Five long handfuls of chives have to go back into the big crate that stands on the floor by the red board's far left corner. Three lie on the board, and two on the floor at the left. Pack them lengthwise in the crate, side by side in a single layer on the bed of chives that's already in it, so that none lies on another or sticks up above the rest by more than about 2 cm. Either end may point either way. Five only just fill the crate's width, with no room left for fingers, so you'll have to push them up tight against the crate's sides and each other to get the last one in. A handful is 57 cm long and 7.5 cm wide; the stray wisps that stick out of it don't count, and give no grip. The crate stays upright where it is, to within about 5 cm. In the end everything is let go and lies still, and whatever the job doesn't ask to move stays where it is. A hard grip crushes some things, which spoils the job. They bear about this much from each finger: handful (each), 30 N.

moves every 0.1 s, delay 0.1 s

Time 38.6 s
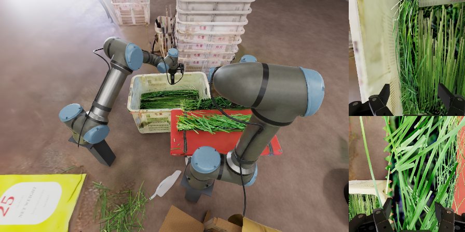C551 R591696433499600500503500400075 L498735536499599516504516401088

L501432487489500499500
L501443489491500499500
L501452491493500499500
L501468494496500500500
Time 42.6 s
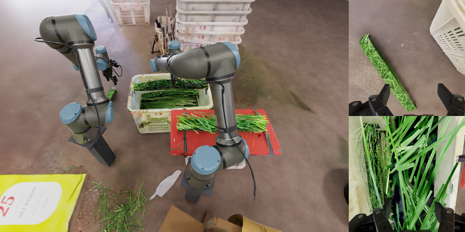C551 R498710496499600500506500400075 L364741529500600499582500443088

R501503499 L443559497500483500500
R501503499 L446561497499483500500
R501502499 L451565499499483500500
R501502499 L454568499500483500500
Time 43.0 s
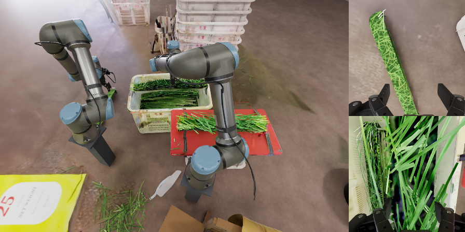C551 R498710497499600499506499400075 L343762529500600499592500462088

R501502499 L461569499500485500500
R501502499 L465568498500486500500
L474558499499488500500
L479549498500490500500
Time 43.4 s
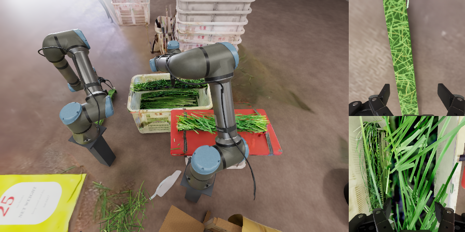C551 R498711497500600499506499400075 L329786529500600499598500480088

L488532499500494500500
L492523498500496500500
L497510499
L498505499
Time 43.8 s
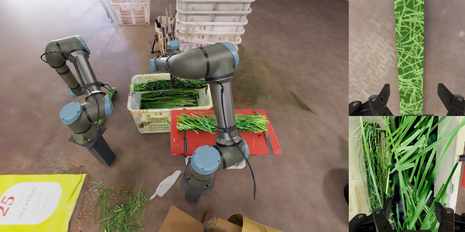C551 R498711496500600499506499400075 L324797529500600499599500488088

hold
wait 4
R500505500499500500500 L500506499
R499510500498500500500 L501511500
R499524501495500500500 L500520500
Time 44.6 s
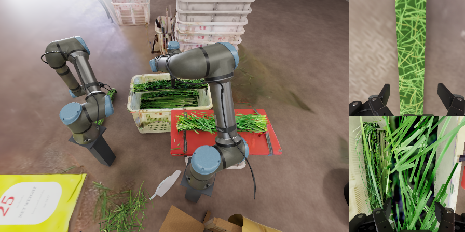C551 R498712496500600498506498400075 L324798529500600499599500488088

R499533502493500500500 L500526500
R499550502490500500500 L501524500
R499559502488500500500 L500518500
R498566502487500499500 L500512500
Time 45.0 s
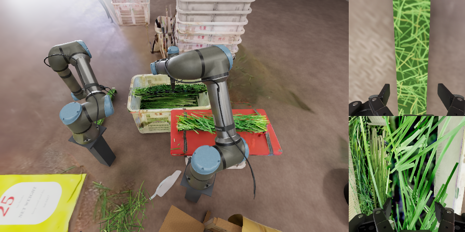C551 R498726497500599489506489401075 L324807529500600499599500488088

R499566502487500499500 L500511500
R498567501487500499500 L500509500
R499566501487500500500 L500509500
R498560501490500500500 L500509500
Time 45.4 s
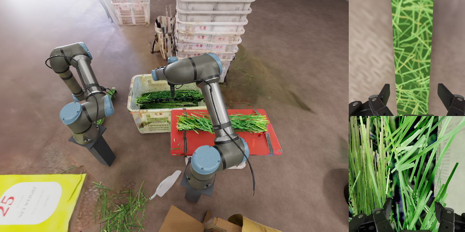C551 R498751497501596472506472404075 L324810529500600499599500488088

R499554501494500500500 L500510500
R499547500 L500508501
R499544501 L500507500
R499536500 L500504500501500499482
